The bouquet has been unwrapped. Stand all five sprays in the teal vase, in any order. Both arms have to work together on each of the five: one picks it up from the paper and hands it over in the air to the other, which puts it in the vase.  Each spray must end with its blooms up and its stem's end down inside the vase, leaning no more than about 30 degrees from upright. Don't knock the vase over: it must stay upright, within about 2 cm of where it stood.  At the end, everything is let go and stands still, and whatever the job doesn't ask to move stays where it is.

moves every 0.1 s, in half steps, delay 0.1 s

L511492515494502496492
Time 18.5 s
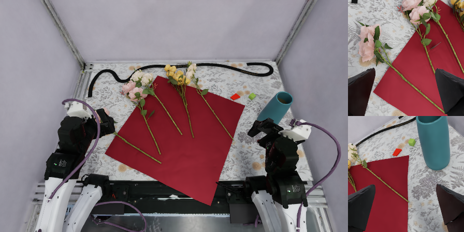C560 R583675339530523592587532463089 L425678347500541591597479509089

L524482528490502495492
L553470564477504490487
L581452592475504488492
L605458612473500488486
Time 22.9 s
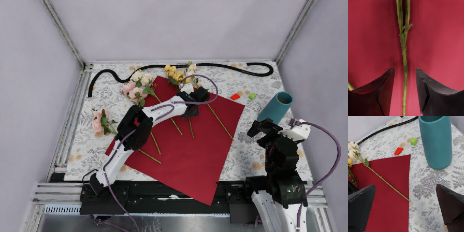C560 R582675339528524593588532465089 L513734387497583556599493515031

R464470527506478506500 L502540500
R458458529510476505500 L498542498
R454448532514474505500 L498542496
R450440532516470505500 L496538494
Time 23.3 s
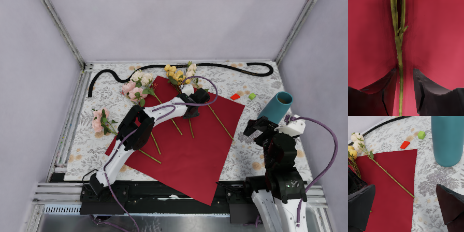C560 R579676341521527594590533471089 L514736388499582557598491515025

R446434532519468507500 L496540494
R442432532519464507500 L496540494
R440430533519464507500 L496542494
R438430533519464507500 L494542494
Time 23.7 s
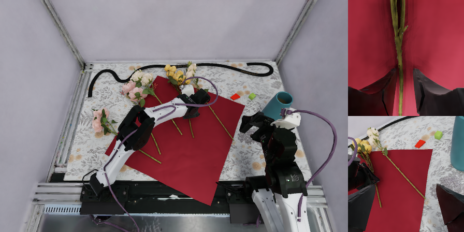C560 R572673346506526596592536485089 L514736388498581559599492515025

R440430531521464506500 L494542494
R440428529520464504500 L494542494496498500484
R440426525522462504500 L496540494496498500484
R440424523522462504500 L497538492494498498480
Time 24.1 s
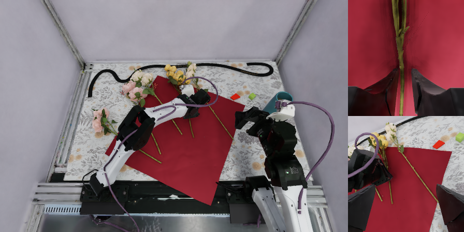C560 R564669350491524597592539499089 L514736388497580559599492515015

R441424521522462504500 L497536490492500499491
R441426519522462504500 L499534490492500499495
R443426518522462504500 L499532490492500497500
R443428516524462504500 L497510490492500497500
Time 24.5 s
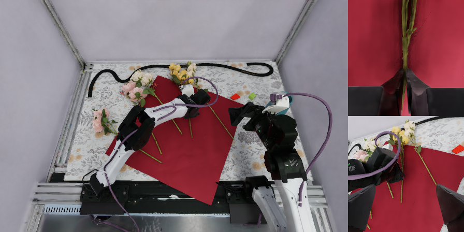C560 R557664353475521595590541515089 L514736389496580560598493516006

R443428514524462504500 L495490488492500499500
R447426512524462502492 L493454486490502499496
R447424510526462502492 L493418485488502499496
R448426508526462502490 L513370491489512481496
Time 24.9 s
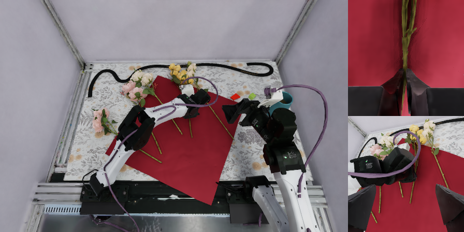C560 R550661355459517590585542531084 L514735388496581558599494515006

R450430506526462502495 L534330501495522460496
R452432504526462502492 L555320512505536439496
R452430504526462502495 L566306525518546422496
R454432501526464502493 L573306531536554415496
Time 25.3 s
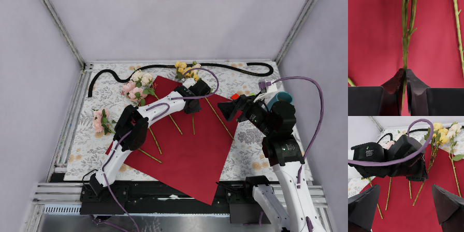C560 R543657356445513583579542546074 L519721387513583554598479508006

R456432499526464502500 L572320527546558414496
R456434497526464500493 L565328515558564417496
R458436497526464500495 L561322505568566419496
R460440495526464500492 L539310489580566422496
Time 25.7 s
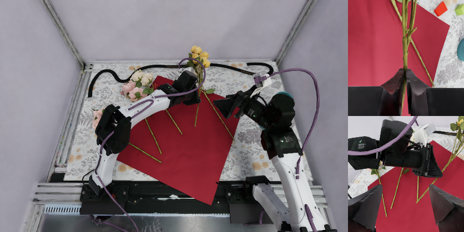C560 R538653357434509574571540559066 L525705389552565556584448484005

R463446495524466500495 L522290474592564421496
R465448493524468500493 L500280452603562426496
R467448492524472500495 L481278433609560430496
R467450494524474500492 L463292411613556435496
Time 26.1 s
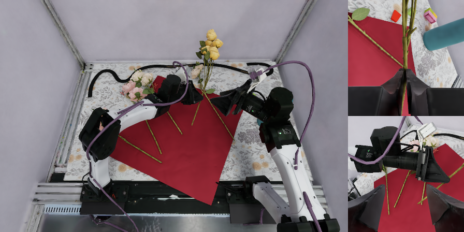C560 R534651358425506566563538568059 L527694386577536553561436454006

R467454494522476500495 L448308394614554441496
R469458494520478500493 L437334384610546449496
R471460494520482500500 L431352379607540456496
R475458494518486501493 L440374394594532465496
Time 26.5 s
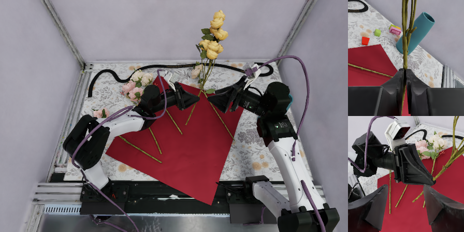C560 R530650359419505558556536575050 L520677372593493537529452418005

R480460496518490501495 L447394412580524472496
R486462497516492501500 L463414441559516479496
R490466497514494501500 L473436462541508485496
R492468497514494501500 L480452475529504490496
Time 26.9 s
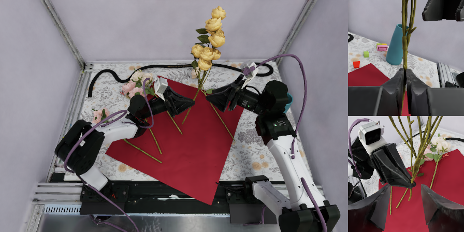C560 R528649359417504556553535577044 L515668362594474521514474405005

R492468495514494501500 L481462483523502492496
R492468495514494501500 L481468485520500494496
R492472495512496501500 L481470487518500495496
R494482496508496501500 L485472489516500497496
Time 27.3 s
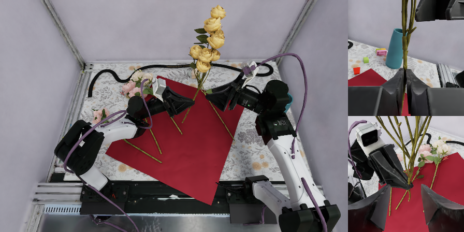C560 R527646359416501555552532579044 L514665361594471519513479403005

R498494498 L489478493512500497496
L496490496
hold
R502504502 L502508504
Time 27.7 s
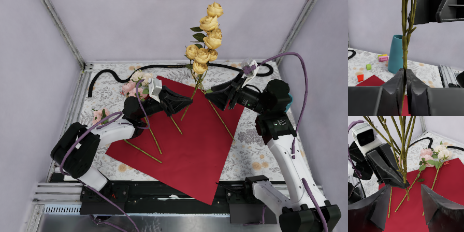C560 R526644359415499553551529581044 L513661359593467516512486402005

R502504502 L502510504
R502504502 L502508504
R502504502 L502508504
R502504502 L502508504
R502504502 L502508504
R500504502 L502508504
L502508504
L502508504
L500506502
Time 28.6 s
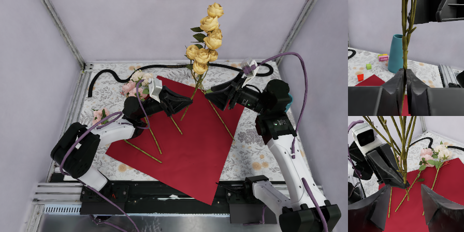C560 R526644359415499553550529581044 L513661359593468516512486402005

L500504502
L500504502
L500504502
hold
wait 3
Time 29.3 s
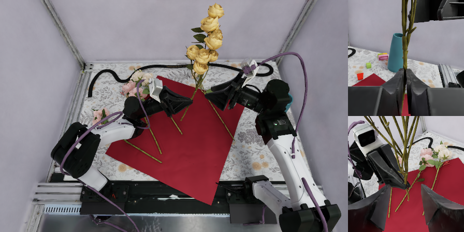C560 R526644359415499553550529581044 L513662359593468516512485402005

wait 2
R483500507502500494500
R463498517505500490500
R442496528507500485500
R431490537511502485500
R439494543509504489490
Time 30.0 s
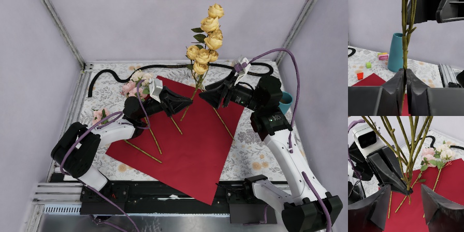C560 R520645361414502550549527583044 L513662359593469517512485402005

R449492542510506493490
R472488530508508495475
R487482519510508499481
R497474508510506501487
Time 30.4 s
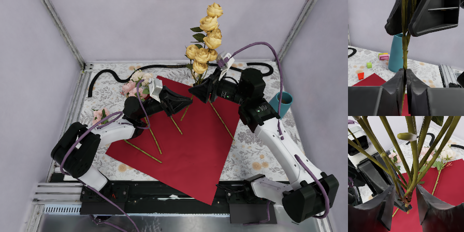C560 R512647366414507551551526582024 L513662360593468518513485402005

R498474502510502501500 L502500496
R498474502510502501500 L502500496
R498474502510502501500 L502500496
R500476502510502501482 L502500496
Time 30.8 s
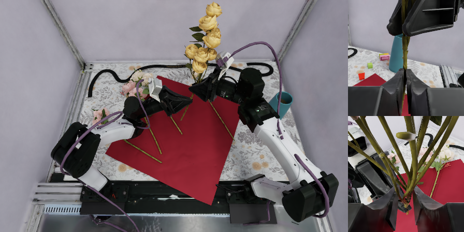C560 R512647366415507552552525582018 L513662360593468518514485402005

R500478502508502501482 L504502496
R502482502506502502484 L504506496
R502484502506502502484 L504506496
R502486502506502502484 L504508498
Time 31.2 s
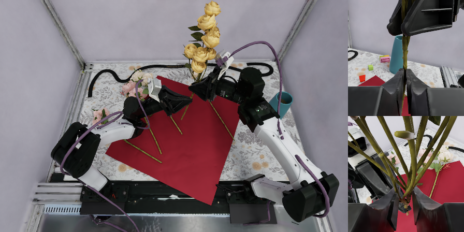C560 R511646366415506552552524582016 L512661360593467518514486402005

R502486502506502502490 L502508498496502502530
R502486502506502502490 L502508500496502502530
R502488502 L482502497496502502525
R500504496 L462490497
